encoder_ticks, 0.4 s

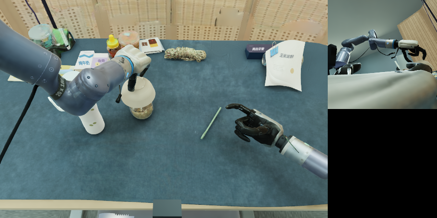R joints 33 -106 -16 -26 -101 83 138, 361 -174 163, -5 81 58, 91 28 -31, 88, tips -17 75 137, -23 150 142, -35 75 101, -46 77 80, -64 76 77. L joints -83 -74 -12 -101 -9 56 72, 479 117 168, -2 -1 -100, 94 -33 -1, 55, tips 4 86 130, 18 133 147, 28 73 100, 37 82 77, 52 86 66. Camera 3 -3 715, 57 4 -82, 6 -100 -1
2426,842,1861,1753,897,2996,3614,88,-17,75,137,-23,150,142,-35,75,101,-46,77,80,-64,76,77,1105,1202,1916,903,1942,2681,2873,55,4,86,130,18,133,147,28,73,100,37,82,77,52,86,66

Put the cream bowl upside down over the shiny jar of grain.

2423,841,1860,1758,898,2993,3618,96,-17,76,137,-23,150,142,-35,75,101,-46,77,80,-64,76,77,1104,1202,1916,904,1944,2685,2875,34,4,86,130,18,133,147,28,73,100,37,82,77,52,86,66
